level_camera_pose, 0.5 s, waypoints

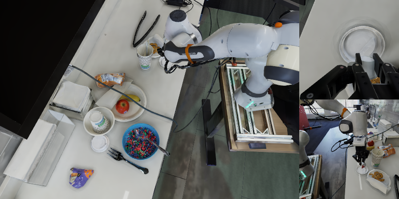R 96 954 749, -4 98 17, -97 0 -24, 25. Camera 1027, -1 90 45, 100 1 0
R524739437496598517403500476025

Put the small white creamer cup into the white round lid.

R524748437496598517403500475000
